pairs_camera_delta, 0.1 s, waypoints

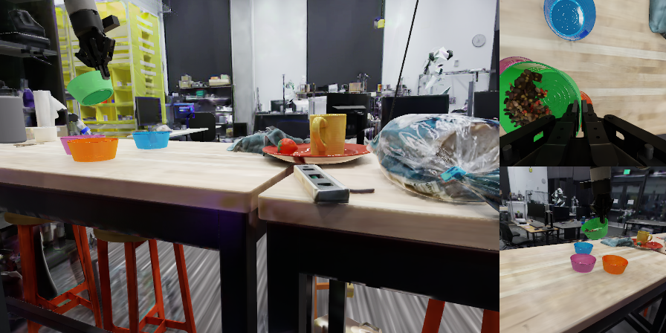R -399 -254 878, 28 96 9, 91 -23 -35, 3. Camera 131, -1 -98 -19

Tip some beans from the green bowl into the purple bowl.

position x=+0 y=+1 z=+0 rotation rx=-0.2 ry=-0.3 rz=+0.3 grip=-3
